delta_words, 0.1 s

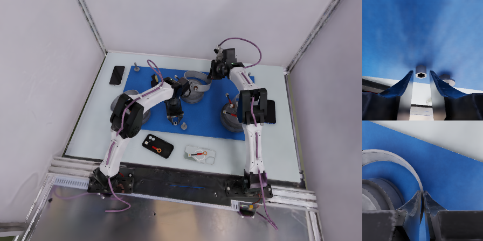R 151 877 746, -43 69 59, 90 34 26, 5. L -41 904 475, 0 100 0, 99 0 15, 24. Camera 937, -1 88 47, 100 1 0

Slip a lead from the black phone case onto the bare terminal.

R right 0 tipaway 0 close 5 L up 13 tipaway 0 close 1
